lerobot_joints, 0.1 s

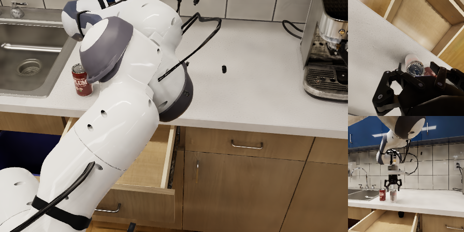R joints 128 -53 -112 -97 -52 110 -6, 654 5 282, -3 -1 -100, -55 84 1, 86. Camera -301 -270 1062, 71 6 -70, 8 -100 0
{"j1.pos": 128.0, "j2.pos": -52.8, "j3.pos": -112.4, "j4.pos": -96.8, "j5.pos": -51.8, "j6.pos": 110.2, "j7.pos": -5.9, "grip.pos": 99}

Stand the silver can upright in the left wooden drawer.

{"j1.pos": 129.8, "j2.pos": -54.8, "j3.pos": -114.2, "j4.pos": -96.1, "j5.pos": -53.8, "j6.pos": 112.9, "j7.pos": -5.0, "grip.pos": 99}
